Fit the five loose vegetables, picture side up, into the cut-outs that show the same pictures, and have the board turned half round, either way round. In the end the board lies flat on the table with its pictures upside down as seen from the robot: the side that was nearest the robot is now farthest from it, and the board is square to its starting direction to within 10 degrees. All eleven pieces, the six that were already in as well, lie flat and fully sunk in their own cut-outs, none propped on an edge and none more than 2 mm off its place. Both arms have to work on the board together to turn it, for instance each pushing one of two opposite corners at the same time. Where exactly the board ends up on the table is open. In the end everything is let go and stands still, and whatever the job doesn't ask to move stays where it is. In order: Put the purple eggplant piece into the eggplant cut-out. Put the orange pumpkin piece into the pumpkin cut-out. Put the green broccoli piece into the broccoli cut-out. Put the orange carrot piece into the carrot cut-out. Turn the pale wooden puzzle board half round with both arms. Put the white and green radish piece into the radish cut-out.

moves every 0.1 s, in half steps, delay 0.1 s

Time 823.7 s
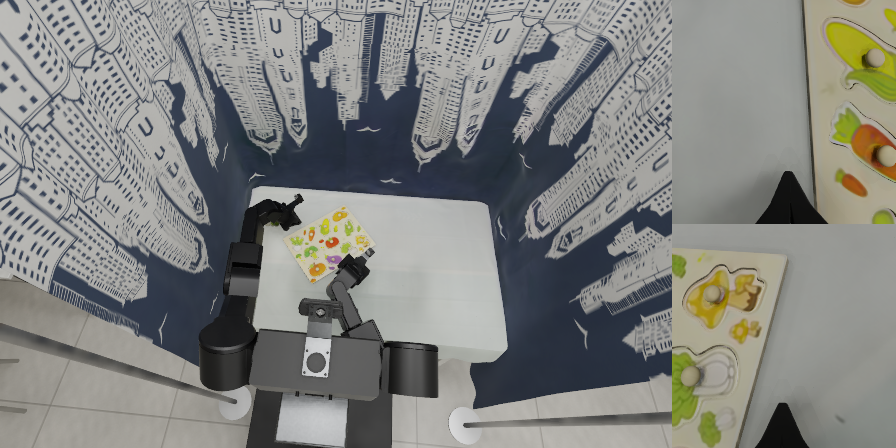C560 R529819393529573562573525436000e543802302 L472819435557581517552481417000e425774355

R491504514
R491504512e510494521
R493498511e510494521
R497490514
R499492512
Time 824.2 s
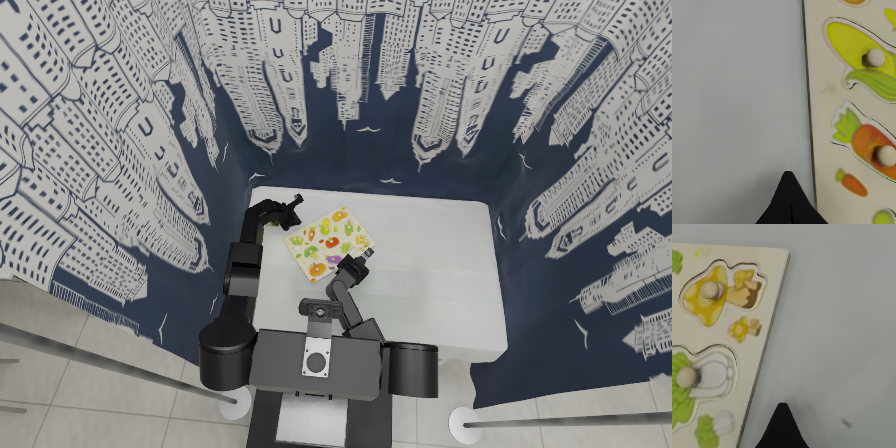C560 R528821394528574562573525436000e545802304 L472819435556581517552481417000e425774355

R500492510
R498492510
R498494508
R499496506
hold
hold
